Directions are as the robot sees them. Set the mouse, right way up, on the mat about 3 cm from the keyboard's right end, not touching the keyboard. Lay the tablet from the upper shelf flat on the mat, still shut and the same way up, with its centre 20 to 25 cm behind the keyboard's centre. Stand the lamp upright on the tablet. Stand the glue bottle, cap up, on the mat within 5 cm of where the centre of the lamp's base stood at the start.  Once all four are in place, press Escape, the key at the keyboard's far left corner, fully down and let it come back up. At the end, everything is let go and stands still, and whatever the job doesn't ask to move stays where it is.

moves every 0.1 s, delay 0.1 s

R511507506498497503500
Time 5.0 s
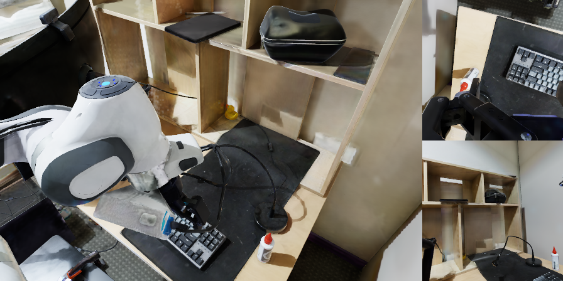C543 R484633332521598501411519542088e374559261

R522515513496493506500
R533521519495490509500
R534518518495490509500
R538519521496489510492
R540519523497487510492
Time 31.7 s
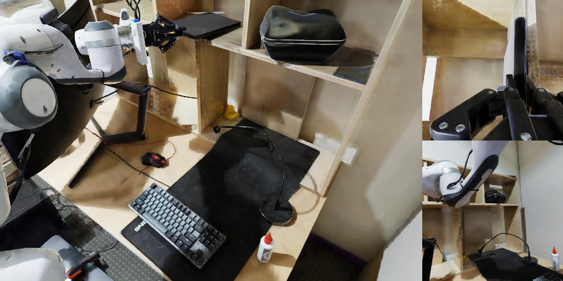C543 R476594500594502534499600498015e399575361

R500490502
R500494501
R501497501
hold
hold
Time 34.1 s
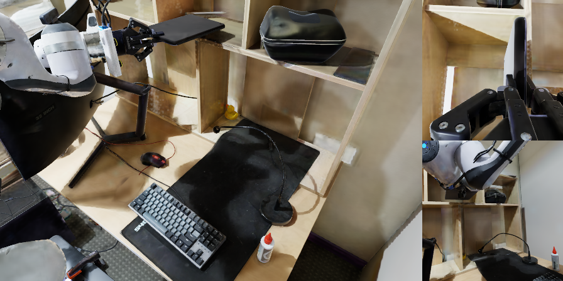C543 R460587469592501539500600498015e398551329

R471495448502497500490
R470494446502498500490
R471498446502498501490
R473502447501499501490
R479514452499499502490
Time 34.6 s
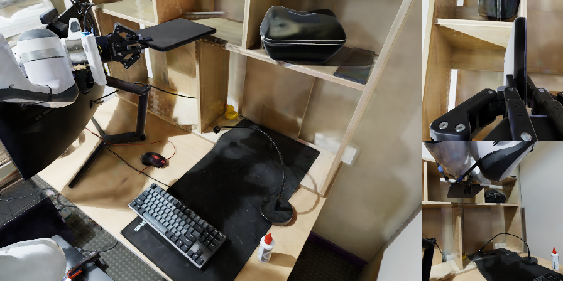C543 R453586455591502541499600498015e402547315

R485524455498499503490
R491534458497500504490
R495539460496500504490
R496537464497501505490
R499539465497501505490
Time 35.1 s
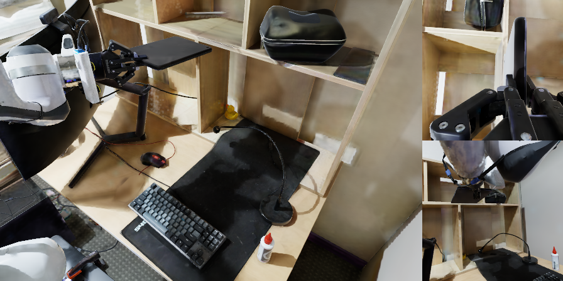C543 R451595444590507542496600492015e405545306

R501540466497501506490
R504542466497501506490
R503533472498500505490
R505533473498500506490
R506534474498500506490
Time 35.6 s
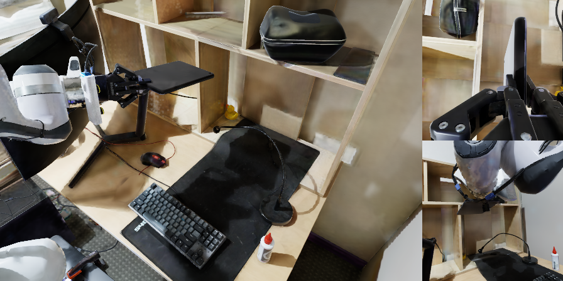C543 R453610435590514541491599486015e407545303

R508538473497500506490
R506530476498500505490
R507531477498500504490
R508532477499500504490
R511537477499499504490
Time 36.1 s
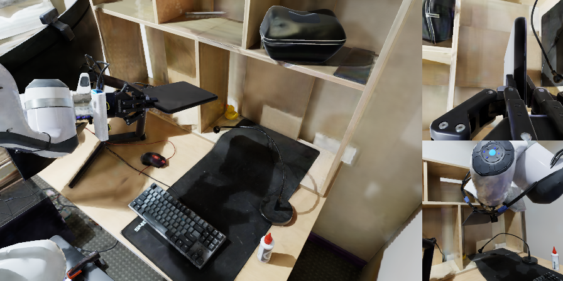C543 R457623429589521539486597480015e408545302

R509529481499499503490
R511531481499500503490
R512533482499500503490
R514538482499500503490
R511531485
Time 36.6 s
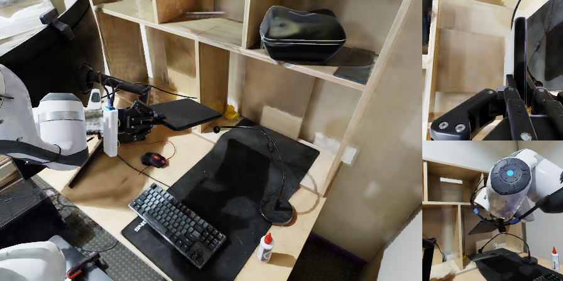C543 R463635424588527539481595476015e408545303

R513532485499500502490
R514534486499500503490
R517538485499500503490
R514530487
R516531487500501502490
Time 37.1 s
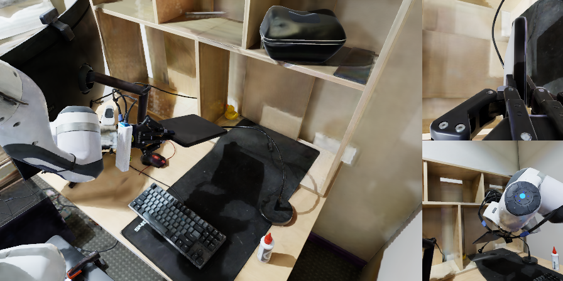C543 R469648419587532538479594472015e408546309

R517533487500501503490
R520538487499501503490
R516530489
R518531490500501502490
R520531493500501502490
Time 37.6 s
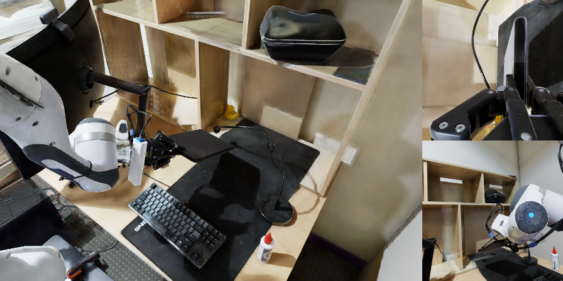C543 R476661415586535537476592468015e407547317

R524535493500501503490
R520528494
R521531495
R522533496501502502490
R523536496
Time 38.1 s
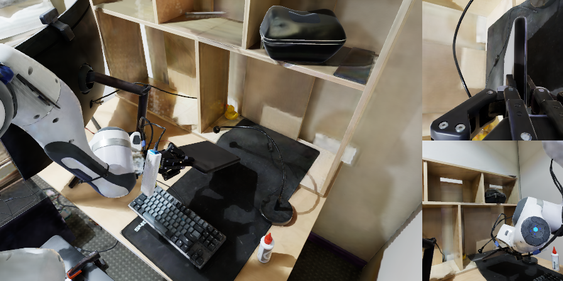C543 R484672413585538536474590465015e407551327

R520531496501502502490
R514529498
R508526501
R504524502
R501517501
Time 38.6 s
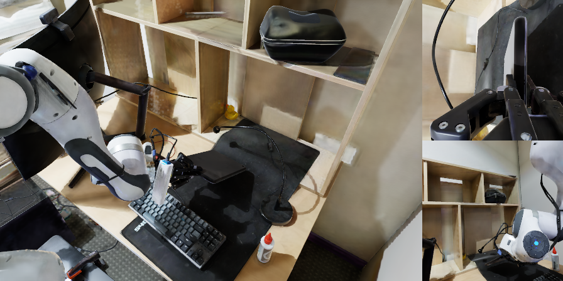C543 R490683413585540535473589464015e407556339

R500515500502502501490
R501512499503502501490
R501511498503502501490
R501510497503502501490
R501510497503502501490
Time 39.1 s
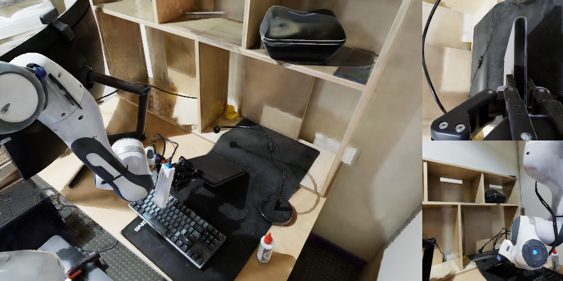C543 R490689414584540536473589463015e406560345

R501510497503502501490
R501510497503502501490
R500508496502502501490
R499507495
R498506495
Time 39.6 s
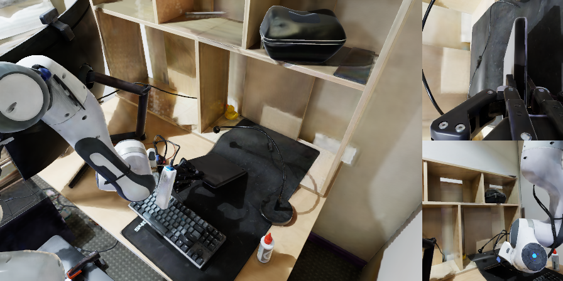C543 R491691415584540536473589465015e407562347

R497506494
R497505494
R497505494
R498504494
R498504494
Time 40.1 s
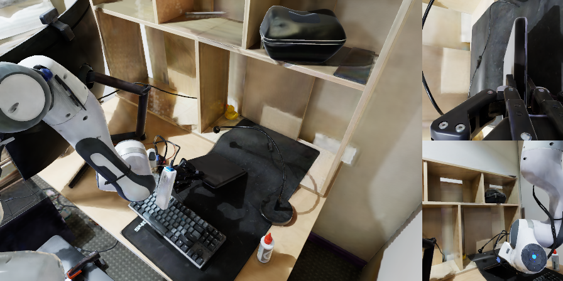C543 R491692415584540536472590466015e407562347

R498503494
R499503494
R499502495
R499501495
R499500496
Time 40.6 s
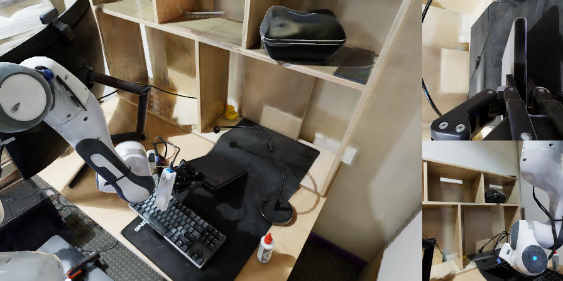C543 R491693415584540536472590466015e407562348

R499499497
R500498498
R500498499
R500498499
R500498499
R500498499
R500498499
R500498500
R500498500
R500497500
R500503500495500504517
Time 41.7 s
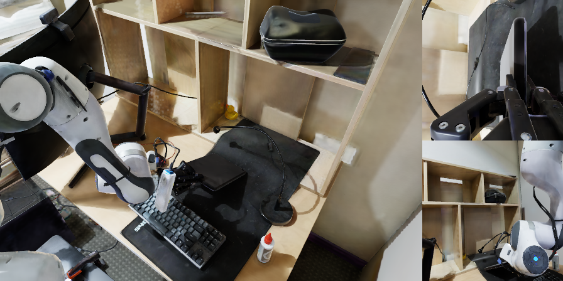C543 R490693414584540535471590466015e407562348

R500509500490500508517
R501515500486500513540
R504517503484499515536
R507520506483498515540
R509523508483497515539
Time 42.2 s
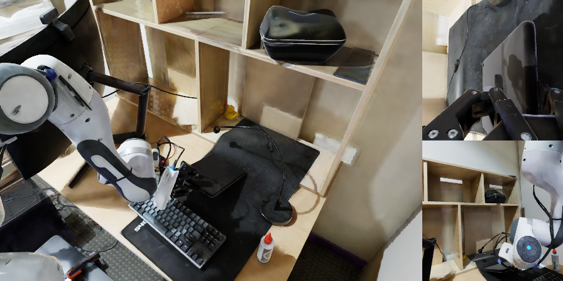C543 R490697411580554527461581456046e409562347

R508526509483497515536
R507529510484496514527
R506532511484496514520
R505533511485496513511
R505526512489495509500
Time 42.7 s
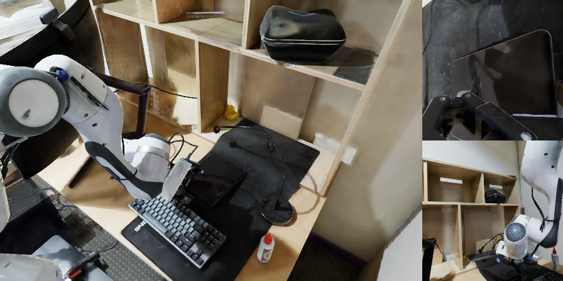C543 R491704410569571513447562442087e414564348

R503525510489495510500
R500525507487496512500
R498524506485496515500
R497523506485495515500
R498512504489495510500
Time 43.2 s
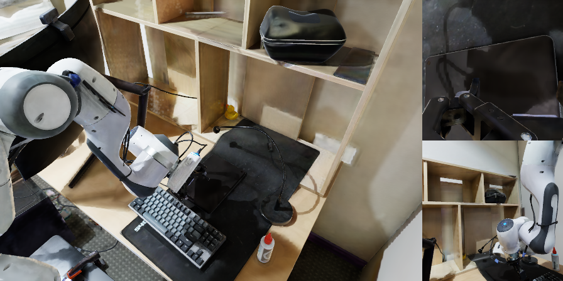C543 R491708410557582501439544433088e417566350

R498502503493496505500
R498500503496497502500
R498500504498497501500
R497503503498498501500
R498506502
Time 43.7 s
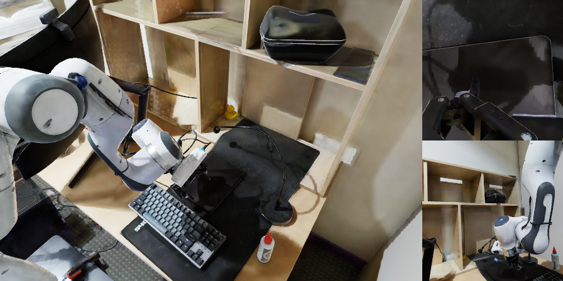C543 R491708411552585497439535429088e421565348

R497507501
R497507502
R498507502
R499506502
R501506501
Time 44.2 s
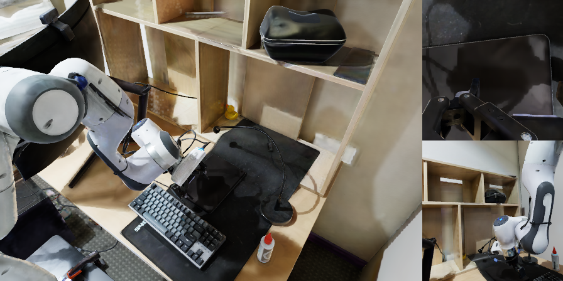C543 R490708411552586496439534428088e421565348

R502505501
R502503502
R502502503
R502500504
R502500504
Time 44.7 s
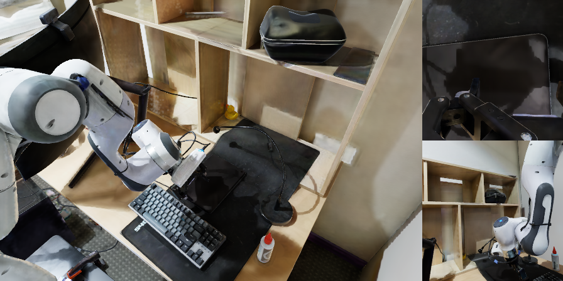C543 R490709410552586496439533428088e421566349

R501500503
hold
hold
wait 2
R500484500
R500468500
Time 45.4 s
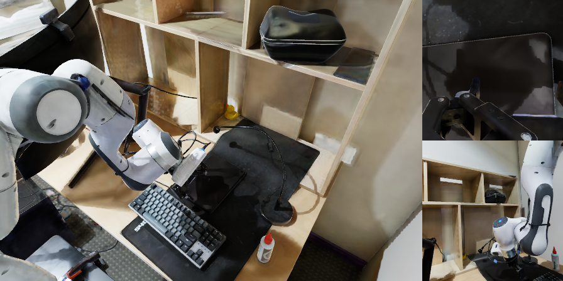C543 R490709411552585496439533428088e421566349

R513464495496497498500
R527465489492495496500
R526474487492495497500
R532484485490495496487
R536491485488494496487
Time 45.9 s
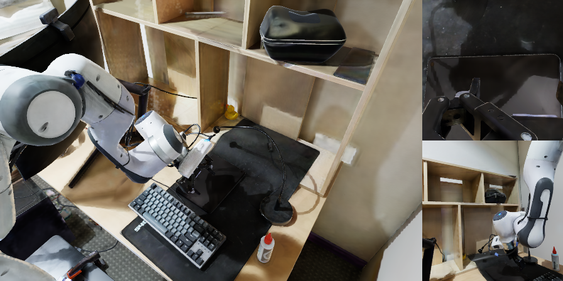C543 R497701411554584494443531424086e422564345

R542493485487492495490
R533496491490494496500
R536495491489493495489
R541493491488492494489
R547490490486491493492
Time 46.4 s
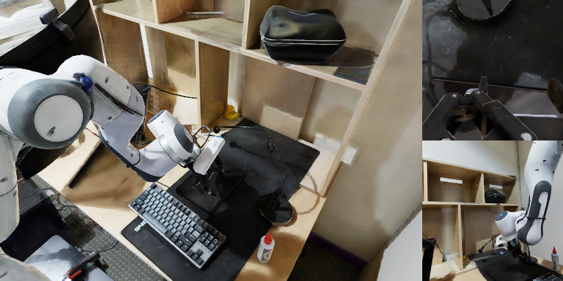C543 R509699406558581487450523416067e425565346

R538492492489493494500
R539490492489493494493
R541487492488492493493
R544485492487492493495
R537487493489493494500
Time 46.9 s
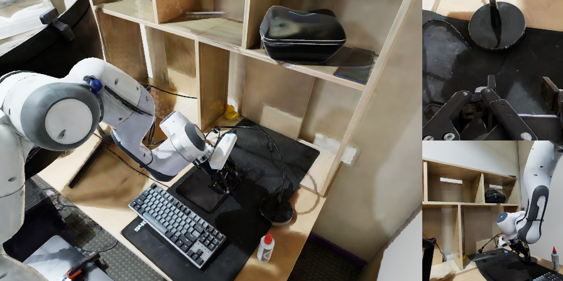C543 R523696404564575482459513410056e428568348

R533488494490494494500
R529489495491494495500
R526490496492495495500
R524490496493495495500
R521491496493496495500
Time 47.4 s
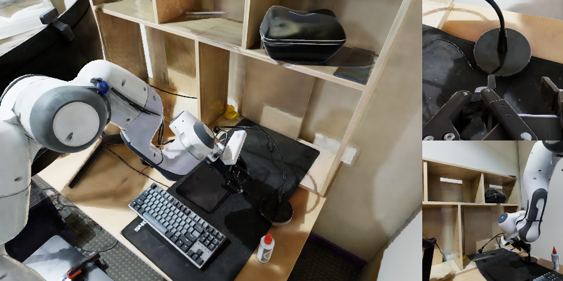C543 R533692402568570479465506407056e430570349

R518492497494496496500
R516493497495497496500
R515493498495497496500
R515493497495497496500
R515493497495497496500
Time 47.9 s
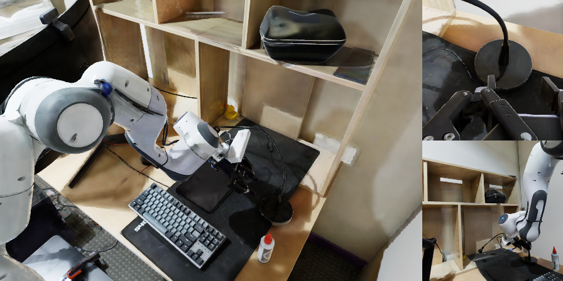C543 R538691401570568477468502405056e432572350

R512493498497497497500
R510494498498498497500
R507494499498498497500
R506495500498498497500
R505496500498499498500
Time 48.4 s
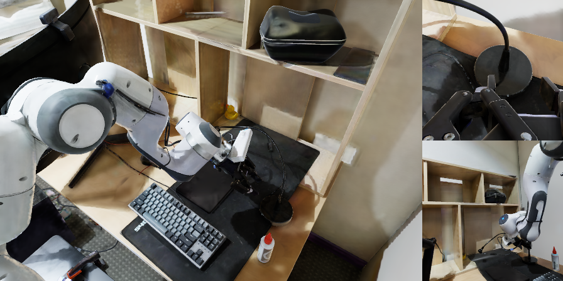C543 R540691400571566477469500405056e432572350

R505496500499499498500
R504496500
R503497499
R501498499
hold
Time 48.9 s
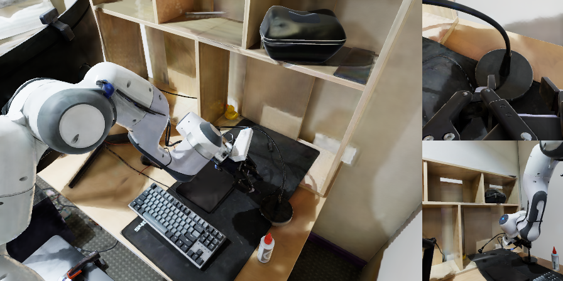C543 R542690400572565477470499404056e432573351

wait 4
R510509498
R522518495
R526521495
R532528495
R533530496
